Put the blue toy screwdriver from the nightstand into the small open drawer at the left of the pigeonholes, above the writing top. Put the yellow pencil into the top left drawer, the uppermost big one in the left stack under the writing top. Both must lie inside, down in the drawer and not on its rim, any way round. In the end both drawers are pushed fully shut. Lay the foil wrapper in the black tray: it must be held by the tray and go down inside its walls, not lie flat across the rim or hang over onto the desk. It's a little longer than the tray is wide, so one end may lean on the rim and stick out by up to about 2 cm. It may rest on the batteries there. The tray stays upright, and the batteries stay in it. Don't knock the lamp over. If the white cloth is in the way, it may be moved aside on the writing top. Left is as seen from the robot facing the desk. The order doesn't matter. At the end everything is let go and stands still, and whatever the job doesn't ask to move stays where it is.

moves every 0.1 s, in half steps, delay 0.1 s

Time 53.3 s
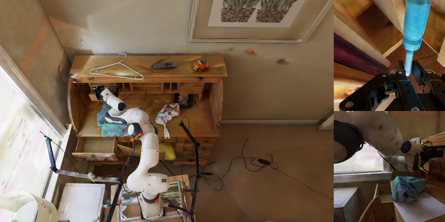C556 R355843540426516565468577445014e466816421

R511538523441508528490
R512538529433510531490
R512534533428510531490
R511530537428512531490
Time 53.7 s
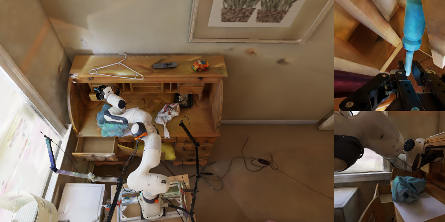C556 R356849543426527562456552426014e469820422

R509526536429512529490
R504524536433514526490
R501514525454510519490
R499504515474506511490
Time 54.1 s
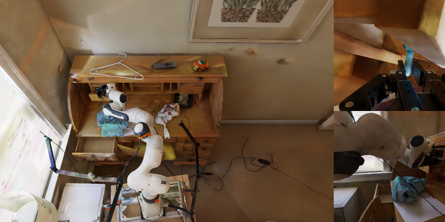C556 R358854548426537557446519418014e470823422

R494500508488502505514
R492498503494500504513
R492498503495498502513
R493498501496498500507
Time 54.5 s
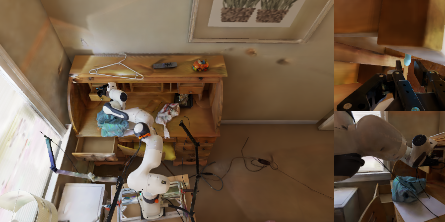C556 R358854549426537556445514418028e469824422

R496496503
R498496504
R499496502
hold
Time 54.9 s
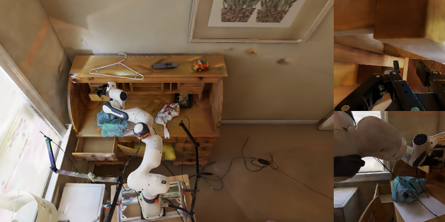C556 R357854549426538555445513417028e468825422

hold
hold
hold
hold
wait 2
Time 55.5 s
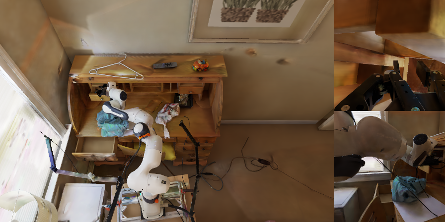C556 R357854549426538555445513417028e468825422

hold
R510492476501504503500
R519484454503506504500
R532480429502510505500
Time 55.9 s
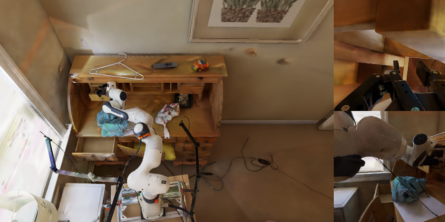C556 R357853548426536557444513418028e469822422

R543480410499512502500
R557488397496514496500
R569496389491514491500
R581512389482520482500
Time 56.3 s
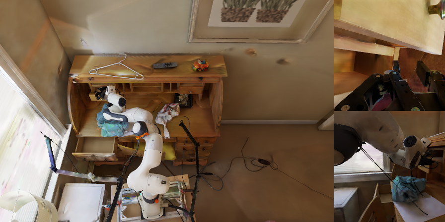C556 R358850537428532561440515422028e470809420

R587524390476526477500
R590538402473532473500
R593544413476536472500
R593554440484536478500
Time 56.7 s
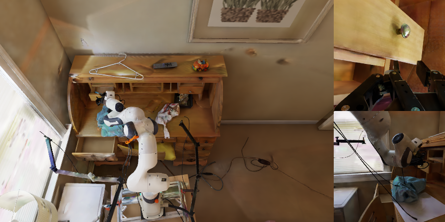C556 R362855527437544564435516426028e463790412

R591562461492534485500
R580558489499528493500
R566552511501520498500
R553536532503512499500
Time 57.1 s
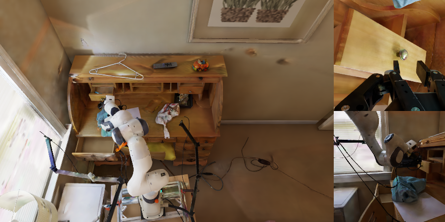C556 R369862523451551571426519435028e450780403

R543524549502508501500
R534516566501506503500
R526516578
R522518585
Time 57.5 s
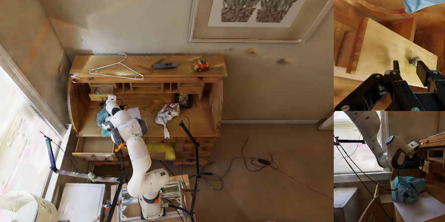C556 R373863529454550573425521438028e449784404

R520520589
R519520586
R519520581498504504500
R520520571498504504500
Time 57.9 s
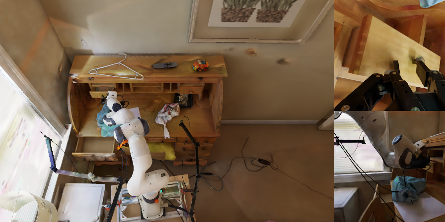C556 R373863539454551573425522437028e451790409

R518520561498504504500
R519520550497504505500
R519520541498504504500
R520520535
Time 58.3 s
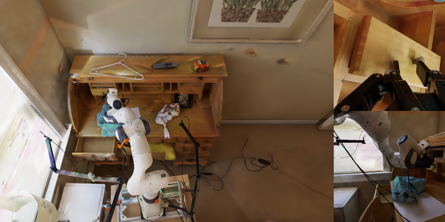C556 R373863545454550573424521438028e452795412

R521520533
R520520531
R523518530
R523518525
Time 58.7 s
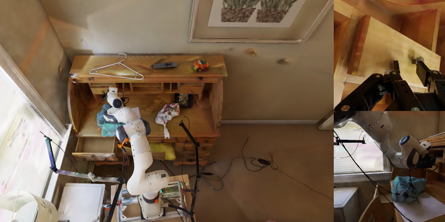C556 R373863548454550573424521438028e452798413

R523518521
R523518516
R522518514
R523518512
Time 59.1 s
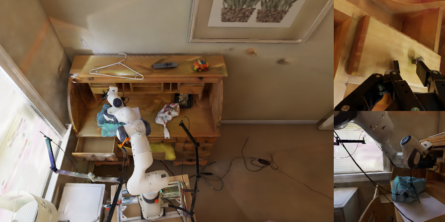C556 R372863549454550574424521438028e453799414

R523518512
R523518512
R523516512
R523514512
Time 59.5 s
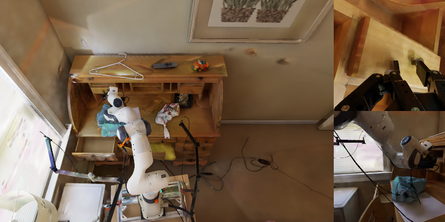C556 R373864549454550573425521438028e453800414

R521512511
R521510511
R521510511
R521510511
R536514478491506504500
R550518442487510509500
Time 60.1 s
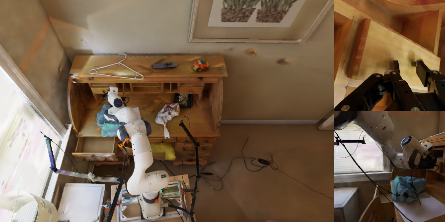C556 R373864549454550573424520438028e455799414

R594530420467518517500
R631536401452524525500
R666536407439532527500
R684538412432536524500
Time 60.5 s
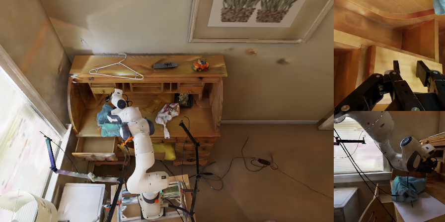C556 R386870544455557569417501445028e464793414

R686544421429542520500
R678548427431544517500
R671556437434550511500
R665560445436554508500
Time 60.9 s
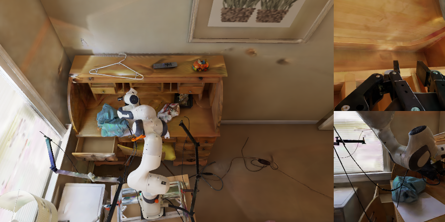C556 R412876540461571558409480464028e480786412

R662562454442560500500
R664562464446564491500
R668562478454570484500
R666560490462572478500
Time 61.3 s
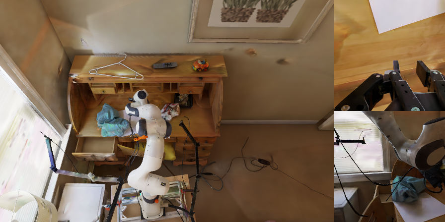C556 R441888537478588543403475502028e484783410

R656558498470572476500
R648556503477568475500
R635554508484562474500
R626556512489558477500
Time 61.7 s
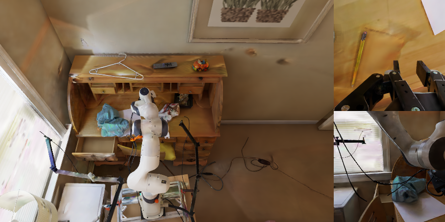C556 R464895537502594533407489536028e479785411

R610556513493550478500
R597552513496544482500
R564536510497530487500
R537520507500520491500
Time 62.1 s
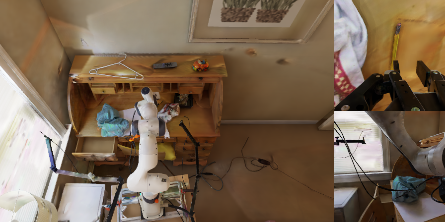C556 R477902539515595529415498553028e476790414

R519508503501512494500
R512504499500508496500
R510502494499508497500
R513504493497508496500
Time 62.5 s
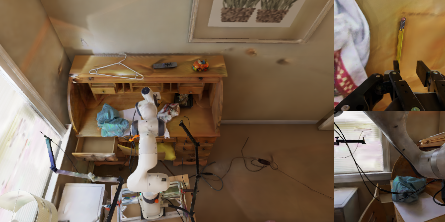C556 R479903540518594528418499557028e475792415

R510504494499506497500
R506504496
R502502496
R501502498
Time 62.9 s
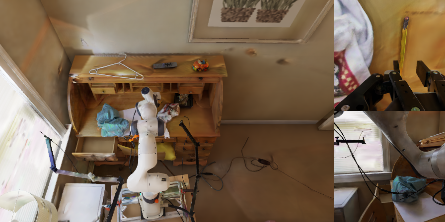C556 R481903539520594527419500559028e475792415

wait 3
R503510504
R505520507
R508528511
R510532516500498500500
